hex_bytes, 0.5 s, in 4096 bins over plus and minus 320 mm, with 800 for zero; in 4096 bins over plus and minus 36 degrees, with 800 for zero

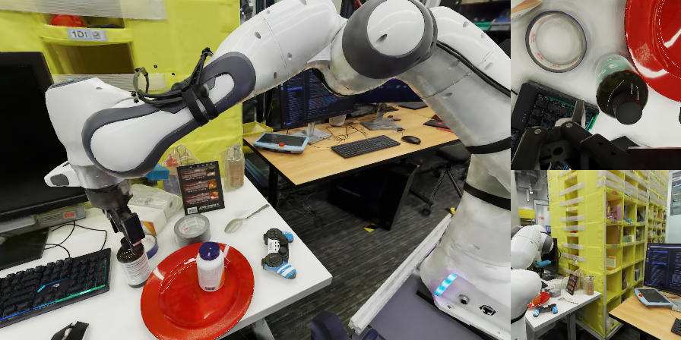R -286 399 386, 0 100 -1, 76 -1 -65, 88. Camera 533, 0 49 87, 100 0 0

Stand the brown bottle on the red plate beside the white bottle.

80280289A800800800000
